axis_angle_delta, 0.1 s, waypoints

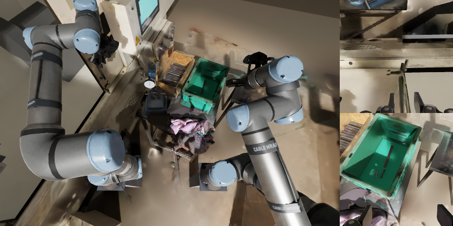R 374 -370 432, 49 -1 -87, -3 -100 0, 87. L 508 313 434, 8 21 -97, -94 34 0, 30. Camera -83 -41 1017, 46 0 -89, 1 -100 0

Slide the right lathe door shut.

right gripper: 8.7
left position: 0.1 0.5 -0.2; rotation: 0.31 0.76 0.56 0.2; gripper: 3.0
